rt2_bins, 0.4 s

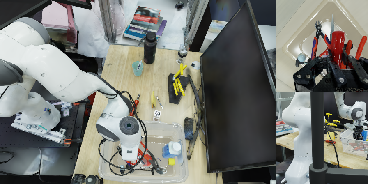R 493 -183 50, -2 -2 -100, 74 68 -3, 28. Camera 530 -382 977, -1 50 -86, 100 1 0

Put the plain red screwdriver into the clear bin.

0 128 128 126 128 128 127 134
